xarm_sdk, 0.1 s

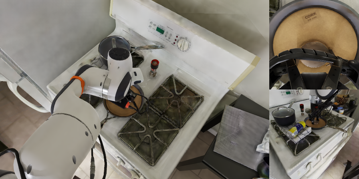R 617 94 35, -2 0 -100, -6 -100 1, 63. Camera 328 -118 827, 40 21 -89, 47 -88 1
arm.set_servo_cartesian([616.5, 94.2, 35.5, 179.7, 1.2, -3.2])
arm.set_gripper_position(609)

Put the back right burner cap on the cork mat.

arm.set_servo_cartesian([612.5, 91.1, 35.4, 179.8, 0.2, -3.3])
arm.set_gripper_position(791)
